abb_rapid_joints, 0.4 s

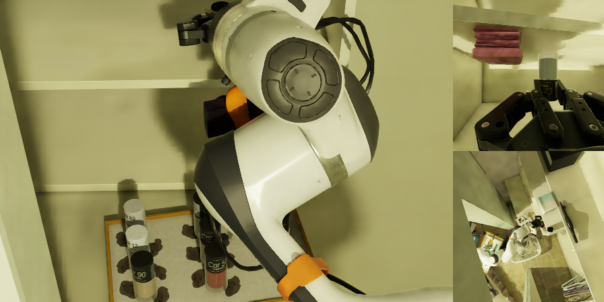R joints 24 67 105 -50 -107 132 25, 772 -476 1066, 82 -47 -31, 50 87 -1, 27. Camera 169 65 1504, 57 -52 -63, -68 -74 -1
MoveAbsJ [24.3,67.0,105.0,-50.3,-107.2,132.1,24.5], vmax, fine, tool0;
g_MoveTo 26.6;

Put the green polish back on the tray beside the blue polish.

MoveAbsJ [6.8,64.4,110.4,-73.1,-105.5,127.2,34.6], vmax, fine, tool0;
g_MoveTo 0.1;
